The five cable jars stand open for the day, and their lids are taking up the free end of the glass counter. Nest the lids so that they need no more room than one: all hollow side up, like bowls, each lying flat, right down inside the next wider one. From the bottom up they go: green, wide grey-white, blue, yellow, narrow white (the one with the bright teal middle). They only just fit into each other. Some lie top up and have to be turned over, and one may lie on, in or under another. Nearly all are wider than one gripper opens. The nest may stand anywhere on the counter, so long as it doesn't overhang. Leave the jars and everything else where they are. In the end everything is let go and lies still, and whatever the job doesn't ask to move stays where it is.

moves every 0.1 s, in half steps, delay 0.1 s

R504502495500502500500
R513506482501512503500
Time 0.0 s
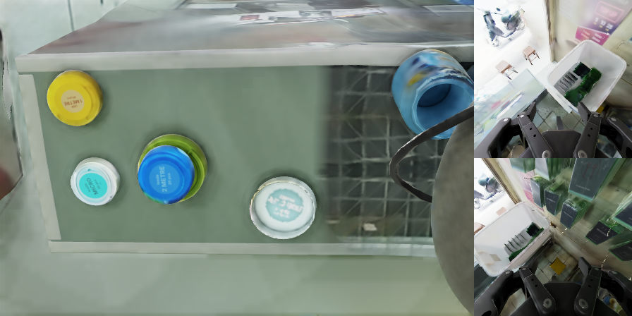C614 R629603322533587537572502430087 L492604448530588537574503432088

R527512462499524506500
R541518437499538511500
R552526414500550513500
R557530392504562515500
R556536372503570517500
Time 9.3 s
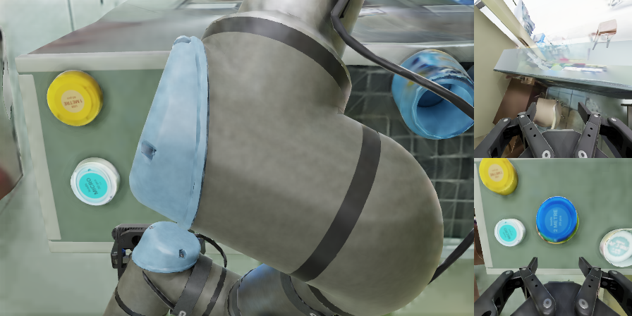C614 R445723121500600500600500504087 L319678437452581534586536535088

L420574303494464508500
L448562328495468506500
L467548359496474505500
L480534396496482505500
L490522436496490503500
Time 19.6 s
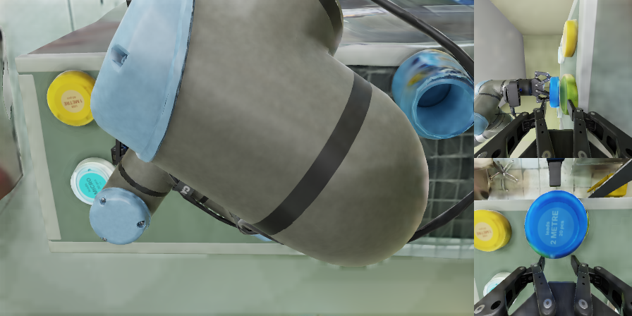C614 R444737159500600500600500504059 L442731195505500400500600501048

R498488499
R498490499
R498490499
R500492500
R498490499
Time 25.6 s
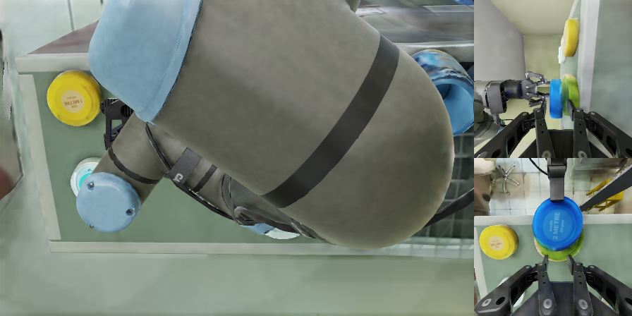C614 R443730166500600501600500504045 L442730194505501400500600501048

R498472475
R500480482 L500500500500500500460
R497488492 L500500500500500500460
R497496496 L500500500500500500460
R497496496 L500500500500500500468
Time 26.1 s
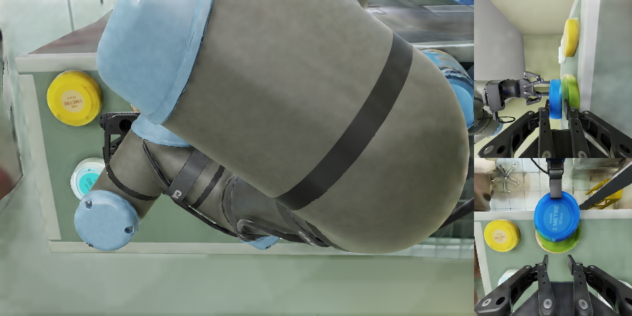C614 R443727163500600501600500504045 L442730194505501400500600501032

R496496498 L500500500500500500470
L500500500500500500470
L500500500500500500470
hold
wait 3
R502490496500500500481 L501492498
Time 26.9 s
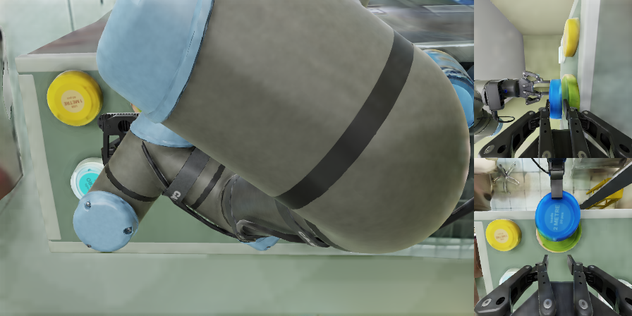C614 R443727163500600500600500504045 L442730194505501400500600501031

R502478492500500500481 L501484498
R501468489500500500482 L500478496
R501468489 L499480497
R501468489 L500480496
R502472490 L501482498
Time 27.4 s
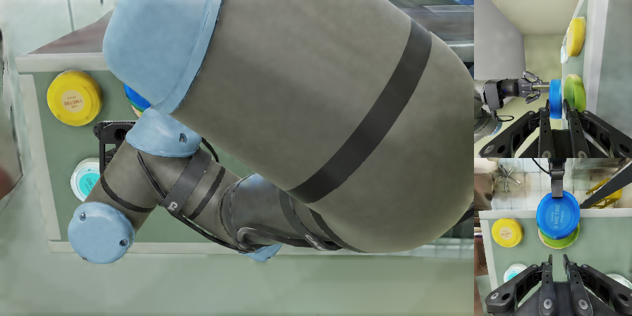C614 R443721161500600500600500504026 L442726193505500400500600500031

R502474490 L500480491
R502476490 L501478485
R502474490 L501474478
R502474492 L501474478
R502474492 L499474478
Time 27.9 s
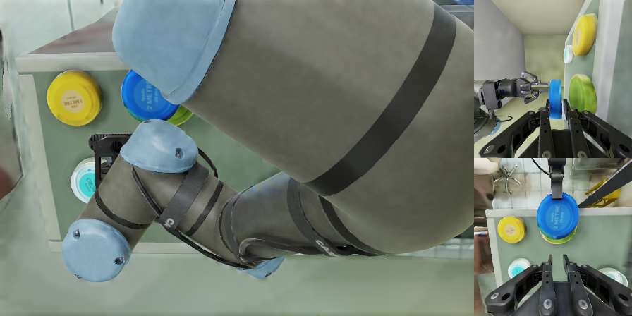C614 R443715159500600500600500504026 L442722190505501400500600501031

R500476491 L499474478
R502476490 L501476478
R503486495 L501484487497500545490
R502494496 L501494494495500590490
L500500500494500625490
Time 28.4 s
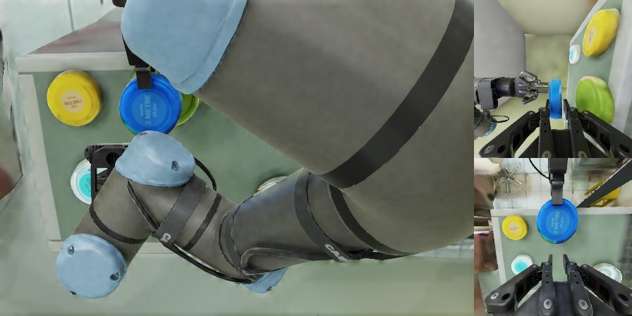C614 R443710158500600500600500504026 L442717186504500400476597499031

L500500500495500624490
L500500500495500624490
L500500500495500624490
L500500500494500625490
L500500500494500625490
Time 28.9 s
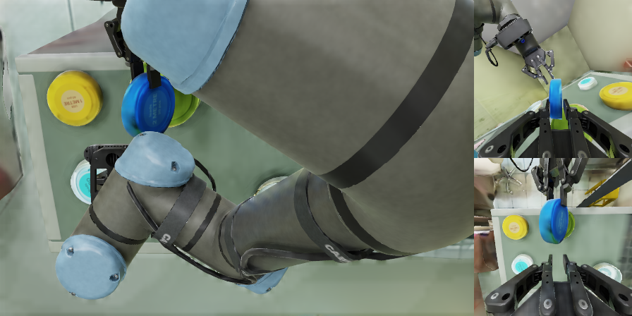C614 R443710158500600500600500504026 L442717186504500400410544496031

L500500500494500625490
L500500500495500624490
L502500501495500624490
L503500499495500624490
L502502501494500625490
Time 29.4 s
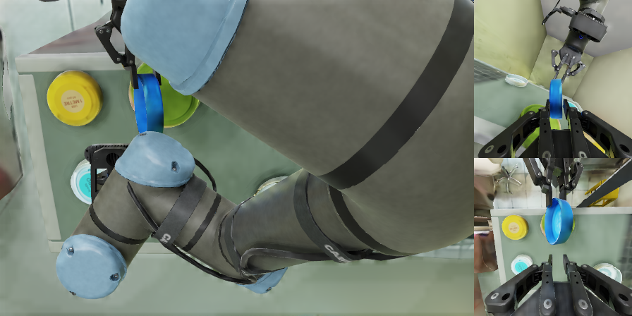C614 R443711158500600500600500504026 L442717186504500400414449496031

L500502500495500624490
L500502500495500624490
L500502500495502624490
L502502501497500581490
L501504503499500535490
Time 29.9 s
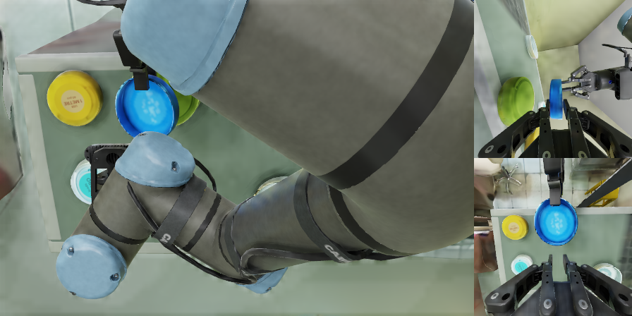C614 R443711158500600500600500504026 L442717186504500400500400500031

L501504503
hold
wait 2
R515494525
R549484583
R580476635
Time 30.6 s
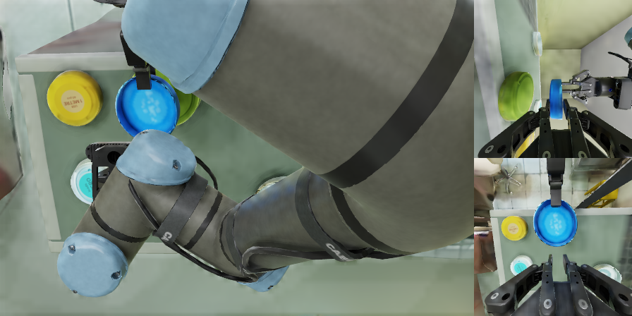C614 R445711160500600501600500504026 L442717186504500400499400500031

R575478628
R538488569
R509494518
R498496499
hold
